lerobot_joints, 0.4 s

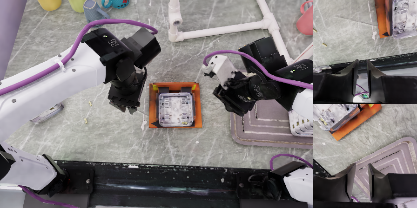R joints 25 74 50 -46 -11 -32, 220 -184 101, 22 33 -92, 85 -52 2, 30. L joints -43 95 75 -67 -2 -29, 194 102 122, 8 -3 -100, -25 -97 0, 20. Camera -2 7 706, 34 3 -94, 3 -100 -2
{"right_j1.pos": 25.3, "right_j2.pos": 73.8, "right_j3.pos": 50.0, "right_j4.pos": -46.3, "right_j5.pos": -11.5, "right_j6.pos": -31.7, "right_grip.pos": 35, "left_j1.pos": -43.5, "left_j2.pos": 95.1, "left_j3.pos": 75.5, "left_j4.pos": -66.8, "left_j5.pos": -2.1, "left_j6.pos": -29.5, "left_grip.pos": 23}

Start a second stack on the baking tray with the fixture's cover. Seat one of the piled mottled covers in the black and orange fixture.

{"right_j1.pos": 51.1, "right_j2.pos": 89.3, "right_j3.pos": 59.5, "right_j4.pos": -42.3, "right_j5.pos": -11.2, "right_j6.pos": -31.9, "right_grip.pos": 35, "left_j1.pos": -15.9, "left_j2.pos": 70.9, "left_j3.pos": 60.7, "left_j4.pos": -66.6, "left_j5.pos": 4.4, "left_j6.pos": 19.8, "left_grip.pos": 23}
